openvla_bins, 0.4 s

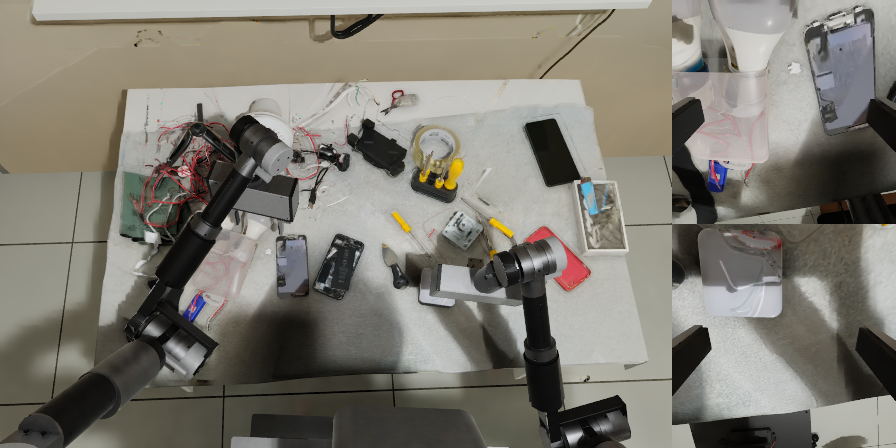R 242 133 1157, 1 23 97, 99 12 -3, 73. L -150 1 1198, -4 49 87, 97 22 -8, 82. Camera 1228, 2 -38 -92

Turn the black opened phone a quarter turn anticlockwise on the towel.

109 127 129 130 129 129 206 143 124 130 125 128 132 253
